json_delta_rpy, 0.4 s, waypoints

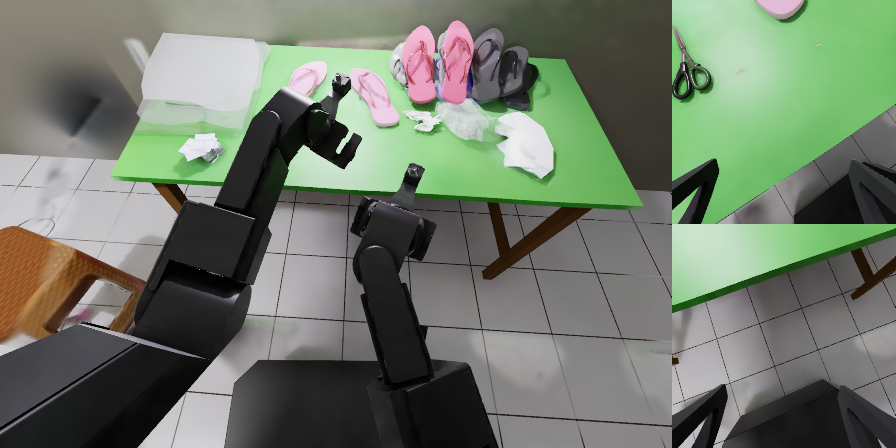R 490 -86 76, 48 -21 -85, -41 -91 -1, 84. L 666 32 111, 44 -31 -84, -59 -81 -1, 99. Base. Camera 216 28 569, 49 -1 -87, 1 -100 2

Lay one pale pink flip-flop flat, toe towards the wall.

{"right": {"position": {"x": 0.0, "y": 0.0, "z": 0.1}, "rotation": {"roll": 0.1, "pitch": -0.1, "yaw": 0.0}, "grip": 0.85}, "base": {"forward": 19.4, "left": 4.1, "turn_left": 0.5}}
